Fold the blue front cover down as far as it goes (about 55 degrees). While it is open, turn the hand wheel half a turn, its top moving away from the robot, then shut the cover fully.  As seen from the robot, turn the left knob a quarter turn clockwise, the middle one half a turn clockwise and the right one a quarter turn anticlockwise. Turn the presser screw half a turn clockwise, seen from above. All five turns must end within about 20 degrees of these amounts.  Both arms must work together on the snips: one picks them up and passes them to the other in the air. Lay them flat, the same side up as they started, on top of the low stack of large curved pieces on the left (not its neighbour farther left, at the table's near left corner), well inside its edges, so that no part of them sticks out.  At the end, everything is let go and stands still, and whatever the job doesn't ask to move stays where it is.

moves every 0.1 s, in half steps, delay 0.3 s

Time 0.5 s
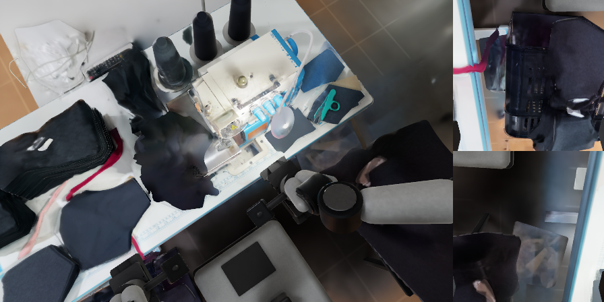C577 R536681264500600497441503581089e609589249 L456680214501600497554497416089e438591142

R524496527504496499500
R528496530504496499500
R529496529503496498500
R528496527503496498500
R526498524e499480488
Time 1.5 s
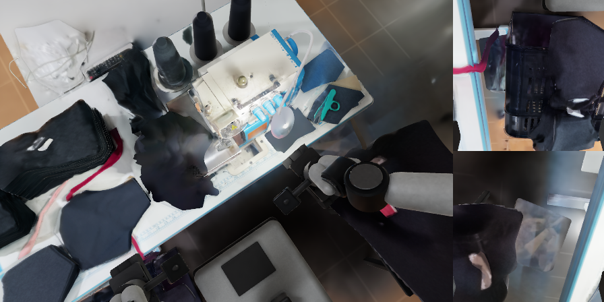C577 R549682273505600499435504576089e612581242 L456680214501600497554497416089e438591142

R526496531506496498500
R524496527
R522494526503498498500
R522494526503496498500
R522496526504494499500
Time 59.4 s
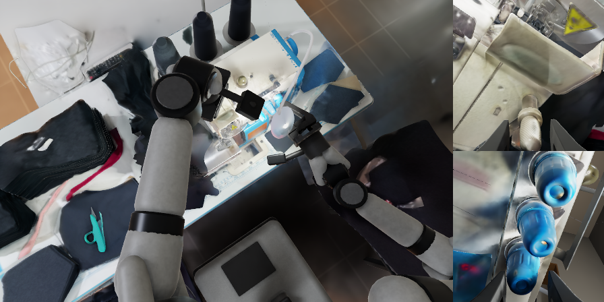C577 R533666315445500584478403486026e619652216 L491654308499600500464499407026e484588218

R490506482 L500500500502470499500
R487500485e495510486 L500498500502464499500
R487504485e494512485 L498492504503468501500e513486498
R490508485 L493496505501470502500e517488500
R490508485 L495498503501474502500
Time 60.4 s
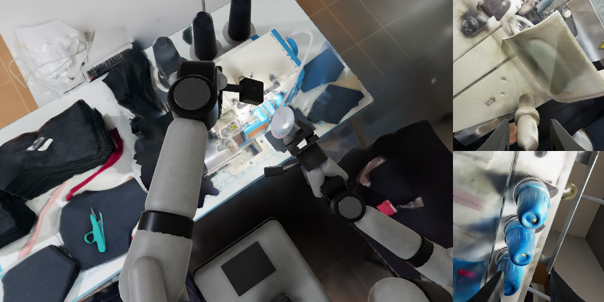C577 R531665308445499584479404484028e619654211 L490654307500600498499498400026e486585218

R494500509 L504498502501474502500
R495502506 L501498502500474500500
R493504507 L499498503502474499500
R496504508e491510497 L499500503503478501500
R497502509e491510497 L501500502501470502500
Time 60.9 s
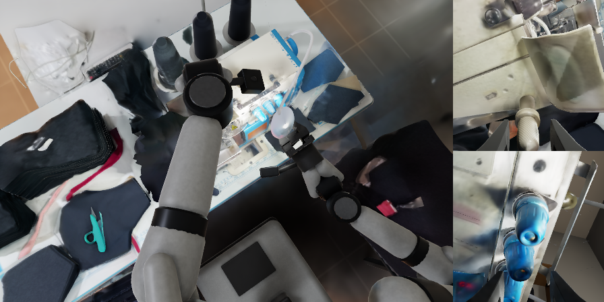C577 R528665308445499583479403485028e618654212 L490654307500600499521499402026e490585219

R497504509 L501500502500460500500
R496502512 L506500501500454500500
R495504511 L509504499500454500500
R497504509 L511508495499468498500
R499504506 L509508496498486497500
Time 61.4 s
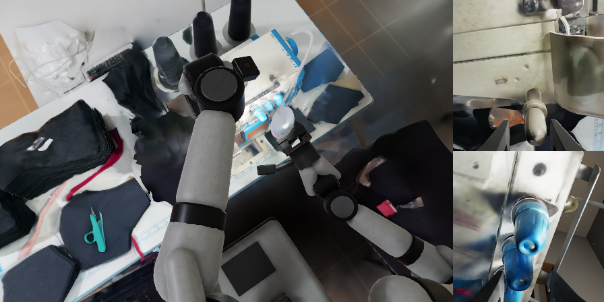C577 R527665310446499584479403485028e616656212 L489653308499600500548500412026e496585220

R499504503 L503504498e491508501
R499504503499500498494 L502502499500498500494
R498504501499500498494 L501502497500498500494
R499504503499500498488 L496500498500498500488
R498500501499500498488 L496498501501498502489
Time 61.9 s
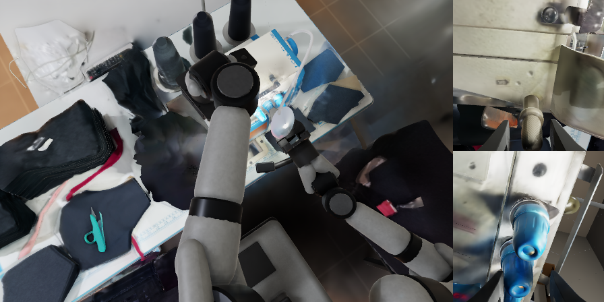C577 R527665311446499584479403485027e616656213 L491654308500600499562500422025e499587222

R498498501500498500489 L497500499500498500490
R500498500500500500490 L499500498500498500492
R497498499500498500494 L499500498500498500495
R497500499500498500494 L500500500500500500495
R499500498500498500494 L500500500500500500504
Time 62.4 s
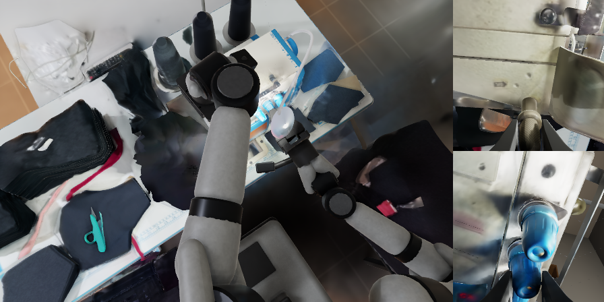C577 R527666311446500584478403486018e616656213 L491654308500600500562500422015e499587222

R497498499500498500504
R496500498475498539500 L499500498500540500500
R496500498450498575500 L500500500500580500500
R497500499440500592500 L496496501499602498500e408496476
R500498500441500594500 L496496501501600497500e403508482
R500498500441500594500 L496498501501598497500
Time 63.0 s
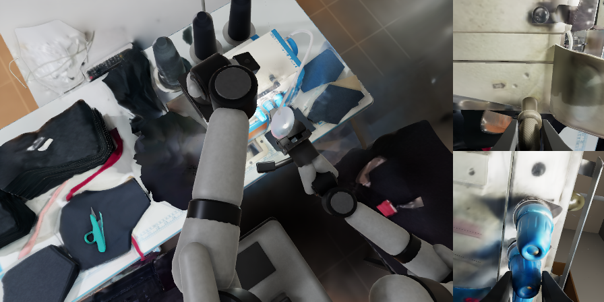C577 R527666311445500584494400497018e614658211 L491654308499600500549500413015e498586221

R498498501441500594500 L496500501502598499500
R497498499440500592500 L497502499502558499514
R497498499438500593500 L500502500500516500513
R497496499439500595500 L500500500500502500510
R497496499441500594500
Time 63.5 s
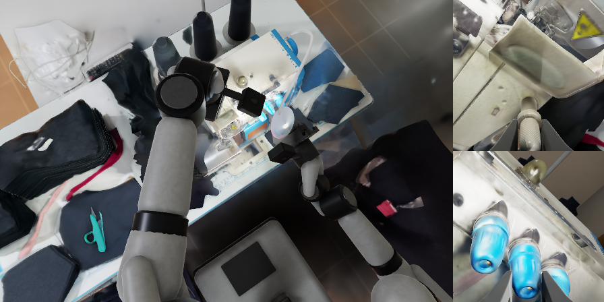C577 R527667311446500584566439543018e600669199 L491654308500600499468499405016e486587218

R497496499441500594500 L503500501500462500500
R497496499441500594500 L504500502500422500500
R497496499441500594500e411506486 L502494503503404501500
R497494499466500557500e466502499 L506492505504446499500e528488502
R497494499489500520500e511500505 L511498505503488501500e518496502
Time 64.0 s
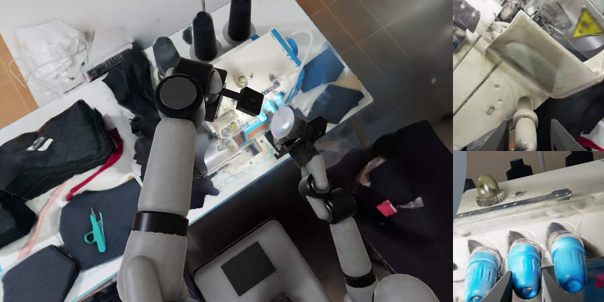C577 R527667311446501584580532551018e581675189 L490655307500600498483498401026e486586218

R497496499e530500509 L507498507e507500503
R497494499475500539500 L503498505501462502500
R497494499477500537500e479500502 L502500503500462500500e529500507
R497492499491500518500e502500503 L510502500500486500500e514500503
R497494499e532500507 L513504501e500500500
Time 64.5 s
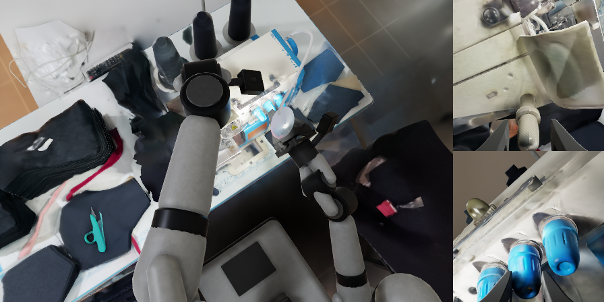C577 R527667311446501584561569538018e573676188 L490654308500600499522499402026e491584218

R497494499477500540500 L506502501502462499500
R497494499477498540500e478500503 L504502502502462499500e540502509
R497492499491500518500e501500504 L510504500500486500500e522502504
R497494499e530500509 L512506504e503504501
R497494499475500539500 L504502502500462500500
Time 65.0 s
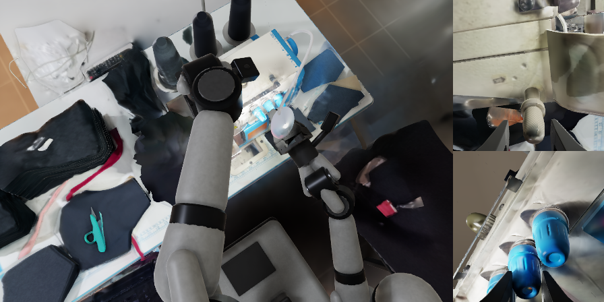C577 R527667311446501584542587525018e572676189 L489653308500600499547499412026e496584220

R497494499475498539500 L506504501500462500500
R497492499491498518500 L513512498501482497500
R500494500 L513510498499500498494
R497494499 L501500502500502500494
R494494499 L499500503500500500488
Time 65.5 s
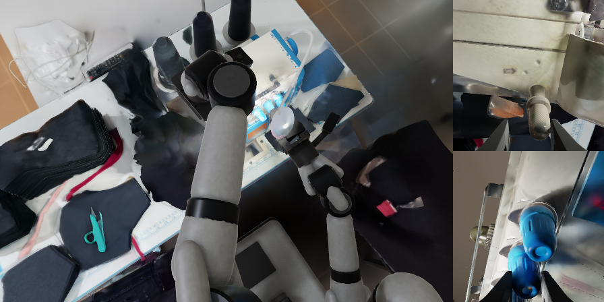C577 R527667311447502585523596513018e569676189 L489653308499600500563500423026e499586222

R494494499 L503500501500500500489
R497494499 L503502501500500500490
R498494501 L501500502502502499492
R498494501 L501502502502502499495
R498494501 L501500502500500500495
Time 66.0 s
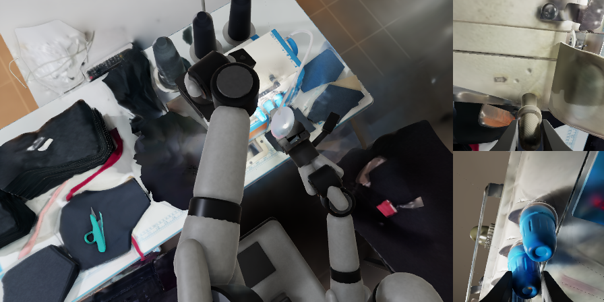C577 R527667311446502584523596513018e569676189 L490653308500600499564499423015e499587222

R500496500 L501500502500502500504
R500496500
R500496500 L500502500501540502500
R500496500 L501500502500582500500
R500496500 L499500503501602497500e421492477
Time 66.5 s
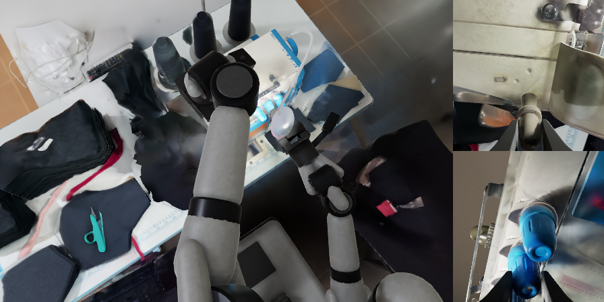C577 R527667311446502584523596513018e569676189 L490653308500600499564499423015e498586222

L498500501502600496500e420502482
R500496500 L497500499502596499500
L497500499502596499500
L500502500499556498500
R500496500 L501504497499514498500
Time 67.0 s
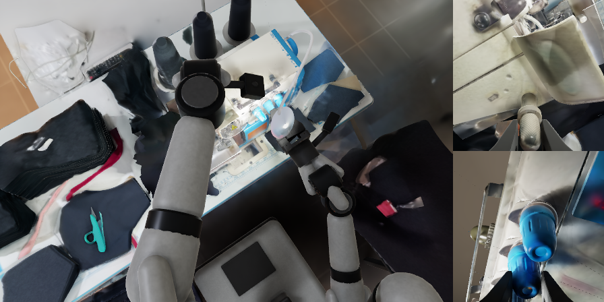C577 R527667311446501584523596513018e569676189 L490653308499600499497499400015e488585218

hold
hold
hold
hold
hold
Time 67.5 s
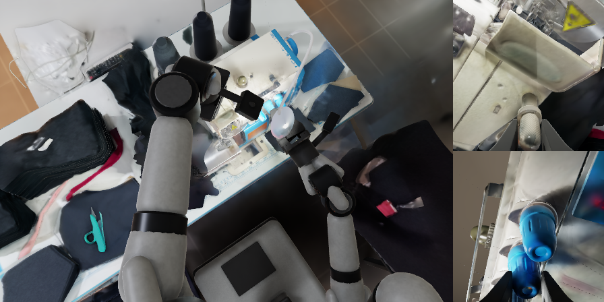C577 R527667311446501584523596513018e569676189 L490653308499600500464500407015e487586219

hold
hold
hold
hold
R500500500500500500514 L500500500500500500518
R500500500500500500509 L500500500500502500518
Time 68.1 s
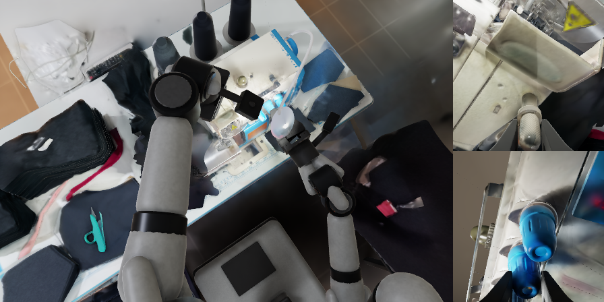C577 R527667311446501584523597513018e569676189 L490653308499600500464500407015e487586219

R500504500500500500506 L498500501500500500513
R501510502
R507510493 L498486501
R515510483 L498474501
R516510477 L498472501
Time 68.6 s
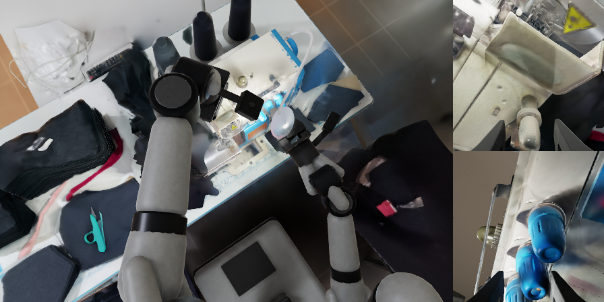C577 R527666311446500584522597514028e569676189 L490654308500600500464500407031e486586219

R520512486 L498476497502506503500
R526520499495502496500 L499482491502510503500
R535542505490502492500 L496482491505512504500e490478485
R534542503488500493500 L494480495507510503500e490476485
R535542505491502494500e497500499 L493480493508512504500
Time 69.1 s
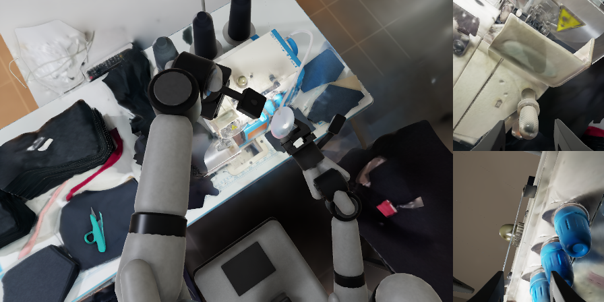C577 R529662309445495584519597518028e570676187 L491650307499600499463499407031e486584218

R533540506491502494500e496500501 L498480494508512504500
R525540505489502495500 L495486496505508504500
R524540507489502495500 L495488496504506502500
R527542511489502495500 L498492494506508501500
R535542512489504495500 L500494493506512501500
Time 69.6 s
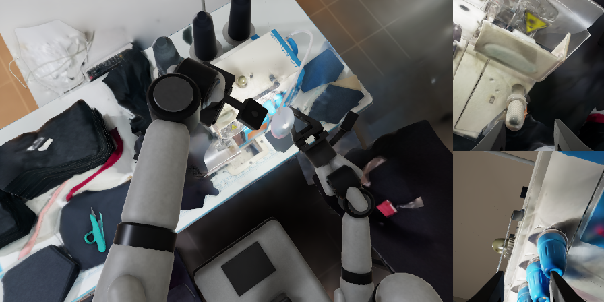C577 R536662311445496583520596518028e571676188 L491647304496600503454501411031e482580214

R532540512489502495500 L497492495505510504500
R531540513489502495500 L495492493505510504500
R532540515489502495500 L498492494507510503500
R532540512491502497500 L498492494506510501500
R532540512492502496500 L497492495504510502500
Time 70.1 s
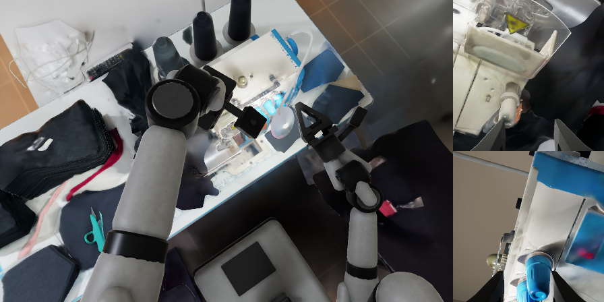C577 R542663314446496584520597517028e572676191 L490646303494600506448502414031e480578212

R531542513488504496540e495500511 L498492494504510502500
R530542516486506497540e489500512 L500492493507512503500
R530542516484506499540 L497492492507512503500
R532550515482508498530 L495492493505510504500
R535550515482508498518 L495494493505510504500
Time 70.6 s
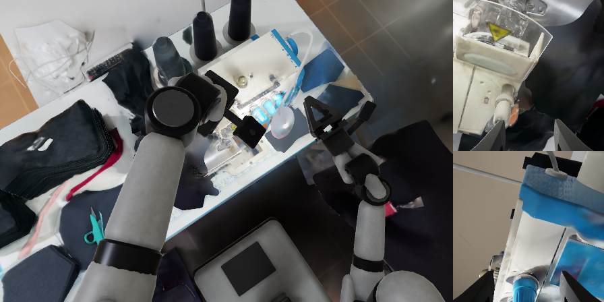C577 R547664318446496584519597517050e574676195 L491646300493599510442504419031e477576210

R533548516484508499508 L500494493505512504500
R536548517483508497500 L497494492505512504500
R531548513483506497500 L495492493505508504500
R529548514482508498500 L497492492505510504500
R527552515480510499500 L497492492507512503500
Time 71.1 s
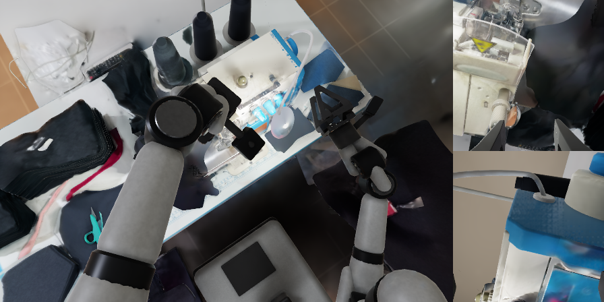C577 R553666322449498586517598512088e573676199 L491645298492599514435505424031e475573207

R530552516478512500500 L497492492507514503500
R531552517478512500500 L496494491506514505500
R530554516479512502500 L498494489506514505500
R530554516479512502500 L499492488505514504500
R524548507481508501500 L498492494504508502500
